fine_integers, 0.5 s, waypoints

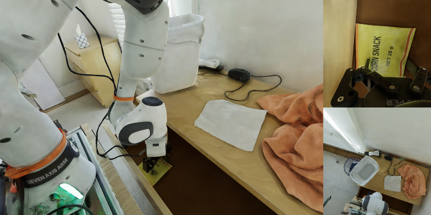R 270 -11 -206, -13 0 -99, 98 17 -13, 88. Camera 120 -385 423, 40 68 -61, 79 -60 -15
26981,-1125,-20642,-19663,-23246,1297,8820

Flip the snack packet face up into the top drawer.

24596,-615,-20450,-19253,-22967,1773,8817
